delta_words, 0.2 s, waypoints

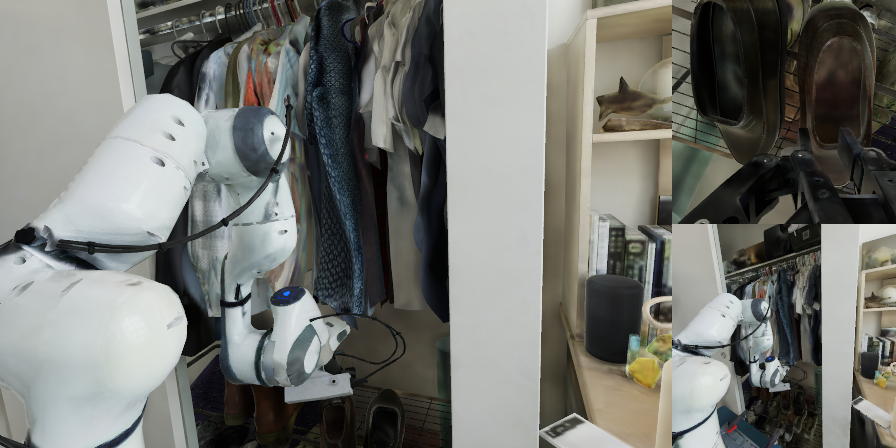R -35 565 851, 21 90 38, -98 17 12, 27. Camera 481, -1 17 99, 100 7 0

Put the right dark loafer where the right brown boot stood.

R right 8 down 3 away 11 tipaway 2 ccw 2 close 1
